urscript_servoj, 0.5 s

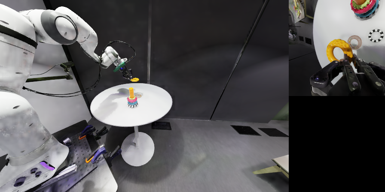R joints 21 31 9 -89 -45 121 9, 695 239 222, 38 -42 -83, -57 60 -56, 14. Camera 192 -485 498, 61 63 -49, 72 -70 -1
servoj([0.3693, 0.5398, 0.1494, -1.5576, -0.7818, 2.1156, 0.1654])
rq_move(213)

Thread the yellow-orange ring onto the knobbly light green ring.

servoj([0.3194, 0.2419, 0.1373, -1.9589, -0.7925, 2.2071, 0.2500])
rq_move(255)
